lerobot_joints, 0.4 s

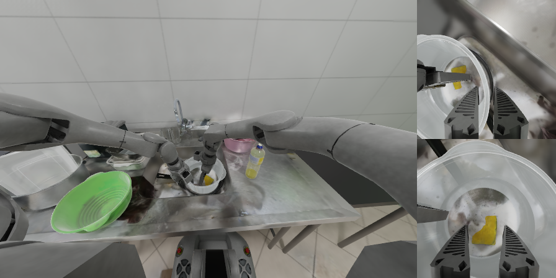R joints 11 1 -113 -51 80 -54 13, 419 55 59, 13 14 -98, 89 -46 5, 102. L joints -26 52 131 -110 0 11 -40, 335 153 89, 14 -19 -97, -70 68 -23, 44. Base. Camera -110 25 718, 84 0 -55, 0 -100 -1
{"right_j1.pos": 10.6, "right_j2.pos": 1.2, "right_j3.pos": -113.4, "right_j4.pos": -51.5, "right_j5.pos": 80.1, "right_j6.pos": -54.3, "right_j7.pos": 12.6, "right_grip.pos": 85, "left_j1.pos": -26.1, "left_j2.pos": 52.3, "left_j3.pos": 131.2, "left_j4.pos": -110.2, "left_j5.pos": -0.4, "left_j6.pos": 11.0, "left_j7.pos": -40.0, "left_grip.pos": 37, "forward.pos": 0.0, "left.pos": 0.0, "turn_left.pos": 0.0}

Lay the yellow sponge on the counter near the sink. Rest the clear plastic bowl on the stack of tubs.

{"right_j1.pos": 7.0, "right_j2.pos": 5.8, "right_j3.pos": -115.6, "right_j4.pos": -42.5, "right_j5.pos": 76.9, "right_j6.pos": -51.3, "right_j7.pos": 17.2, "right_grip.pos": 86, "left_j1.pos": -26.1, "left_j2.pos": 52.3, "left_j3.pos": 131.2, "left_j4.pos": -110.2, "left_j5.pos": -0.4, "left_j6.pos": 11.0, "left_j7.pos": -40.0, "left_grip.pos": 38, "forward.pos": 0.0, "left.pos": 0.0, "turn_left.pos": 0.0}
